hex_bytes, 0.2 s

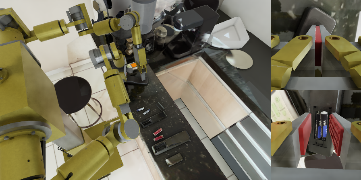R -62 755 567, 5 94 35, -4 35 -94, 23. L 47 780 574, 16 91 -38, 34 -41 -84, 0. Camera 811, 0 85 53, 100 0 0

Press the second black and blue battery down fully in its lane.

8507DE7FA8447EE870AF9800800800800800800FFF
